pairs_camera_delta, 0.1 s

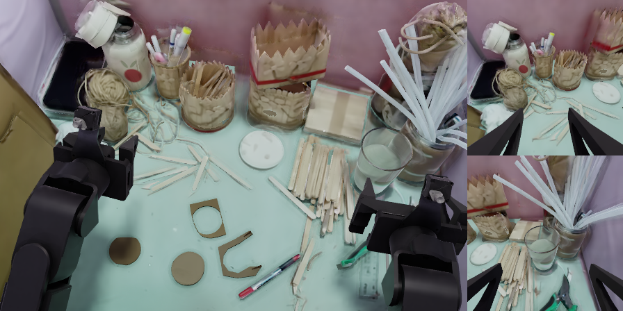R 238 51 698, 15 -62 77, 99 16 -6, 99. L -172 -25 741, 22 -56 79, 96 24 -10, 50. Camera 812, 0 -49 -87

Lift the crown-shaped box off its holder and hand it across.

R: position x=+0 y=+0 z=+0 grip=-1 | L: position x=+56 y=-32 z=+1 rotation rx=-0.4 ry=-1.1 rz=+11.5 grip=-11
